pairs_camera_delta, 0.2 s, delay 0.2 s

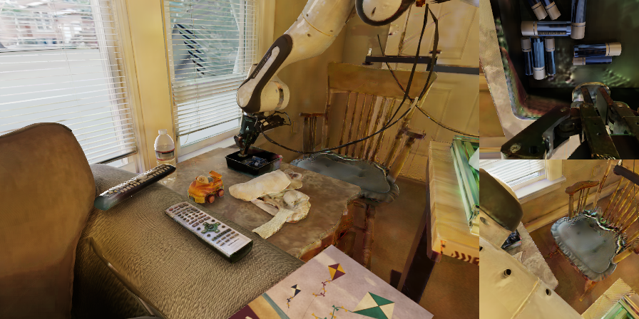R 17 -32 1077, -18 83 53, -68 29 -68, 13. Camera 460, 1 -92 -40

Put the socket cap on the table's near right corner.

position x=+12 y=-24 z=-28 rotation rx=-0.5 ry=-0.5 rz=-0.9 grip=-13
